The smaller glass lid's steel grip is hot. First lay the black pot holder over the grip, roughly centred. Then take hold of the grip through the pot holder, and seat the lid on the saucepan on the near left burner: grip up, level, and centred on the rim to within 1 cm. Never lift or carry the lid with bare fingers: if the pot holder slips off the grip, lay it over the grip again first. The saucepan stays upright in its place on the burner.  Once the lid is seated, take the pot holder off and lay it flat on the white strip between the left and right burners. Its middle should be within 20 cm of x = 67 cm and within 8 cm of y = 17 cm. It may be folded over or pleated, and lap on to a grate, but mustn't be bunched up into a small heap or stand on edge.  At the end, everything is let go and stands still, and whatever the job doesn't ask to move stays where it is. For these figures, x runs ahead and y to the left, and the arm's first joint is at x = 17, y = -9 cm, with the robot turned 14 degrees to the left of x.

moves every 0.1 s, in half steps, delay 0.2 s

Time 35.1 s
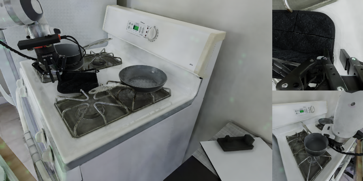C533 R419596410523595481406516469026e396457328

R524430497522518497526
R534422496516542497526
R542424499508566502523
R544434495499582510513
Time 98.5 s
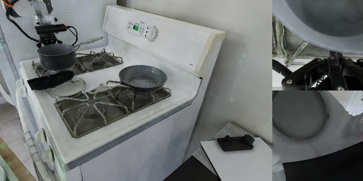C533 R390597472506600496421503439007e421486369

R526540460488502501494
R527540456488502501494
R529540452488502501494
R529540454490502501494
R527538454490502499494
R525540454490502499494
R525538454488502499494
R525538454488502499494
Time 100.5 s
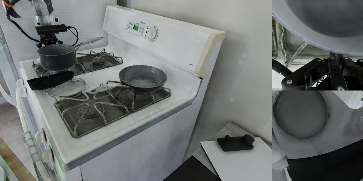C533 R391597471506600496421503439007e422486368

R528550430484500499494
R528550430484500499494
R528550430484500499494
R528550430482500499494
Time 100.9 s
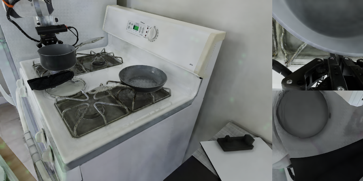C533 R391597471506600497421503439007e422486368

R528550430482500497494
R528550430482500497494
R528550430482500497494
R528550430482500497494
R528550430482500497494
R530550428482500497494
R532550426482500497494
R533550422482500497494
R535550420482500497494
R537550418480502497494
R539550416480502495494
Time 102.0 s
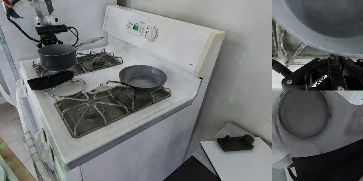C533 R391597471506600497421503439007e422485367

R541550411480502495494
R543550409478502495494
R543550409478502495494
R543550409478502495494
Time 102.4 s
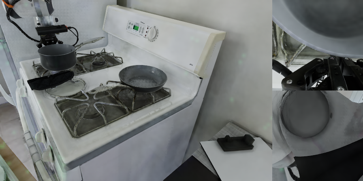C533 R391597471505600498421503439007e422485367

R543550411478502495494
R543550411478502495493
R543550411478502495493
R543550411478500493494
R543550411478500493493
R543550411478502493493
R539556416478502493493
R533562420478502493493
R532566424478502493493
R528570428478502493493
R526572430478502493493
R524576432478502493493
R520580437478502495493
R520580437478502495493
R518584439478502495493
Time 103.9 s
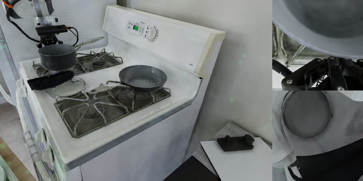C533 R391597471506600498421503439007e422485367

R517586441478502495493
R517586441478502495493
R517586441478502495493
R517586441478502497493
R517586441478502497493
R517586441478502497493
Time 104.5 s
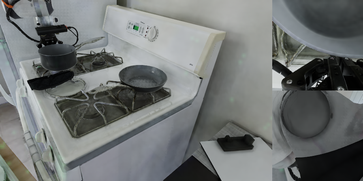C533 R391597471506600498421504439007e422485367

R517586441478502497493
R517586441478502497493
R517586441478502497494
R518584435478502497493
R522582429478502497493
R523582422476502495493
R525580416476502495494
R525580416476502495493
R527578412476502495493
R529578408476502495493
R530576404476502495493
R532576400474502496493
R534574396474502496493
R536574394474502494493
R536574394474502494493
R536574394474502494493
R536574394474502494494
R536574394474502494494
R536574394474504494494
R536574394474504494494
R536574394474504494493
R536574394474504494493
R536570396474502494494
R536566396474500494494
R538564398474498494494
R538560398474496494493
R538556400474494494493
R538554400474494494493
R540550401474492494493
R540548405474492494493
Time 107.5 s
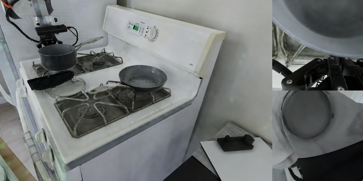C533 R391597471507600498422504437007e422484367

R538548406474494494493
R538548406474494494493
R538548406474494494493
R538548406474494494493
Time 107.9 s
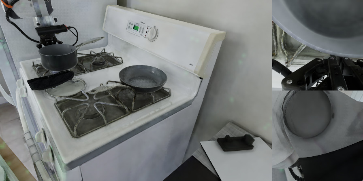C533 R391597470507600498423504436007e422484366

R538548406474496494493
R538548406474496494493
R538548406474496494493
R538548406474496494493
R540546405474494494493
R542546403474494494493
R542544403474492494493
R544544401474490494493
R544544401473490492493
R546542399473490492493
R548542399473490492493
R548542401473488492493
R500500500500500500493
